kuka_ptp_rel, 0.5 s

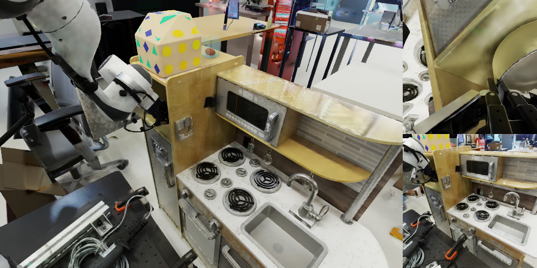R joints 46 33 -14 -114 -63 160 137, 584 342 238, 56 -11 -82, 59 75 30, 8. Camera 228 -339 761, 47 64 -61, 80 -59 0

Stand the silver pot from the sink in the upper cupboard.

PTP_REL {A1 -0.06, A2 0.32, A3 -0.23, A4 0.17, A5 -0.38, A6 0.60, A7 0.42}
GRIP(48.2)
